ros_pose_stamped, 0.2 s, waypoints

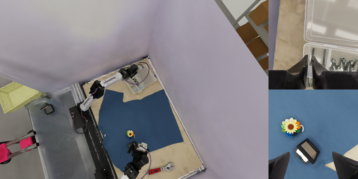R 330 -159 140, 39 51 -77, 73 -68 -9, 89. L 561 457 39, 49 28 -82, 24 -95 -18, 7. Camera 385 24 1313, 10 21 -97, 91 -41 0
right_pose: {position: {x: 0.3297, y: -0.1590, z: 0.1396}, orientation: {x: -0.869, y: -0.360, z: -0.293, w: 0.171}}
right_gripper: {position: 0.0890}
left_pose: {position: {x: 0.5613, y: 0.4566, z: 0.0390}, orientation: {x: -0.950, y: -0.092, z: -0.270, w: 0.123}}
left_gripper: {position: 0.0069}

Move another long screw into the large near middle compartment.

right_pose: {position: {x: 0.3298, y: -0.1589, z: 0.1399}, orientation: {x: -0.869, y: -0.360, z: -0.293, w: 0.171}}
left_pose: {position: {x: 0.5611, y: 0.4572, z: 0.0224}, orientation: {x: -0.950, y: -0.099, z: -0.268, w: 0.123}}
left_gripper: {position: 0.0073}
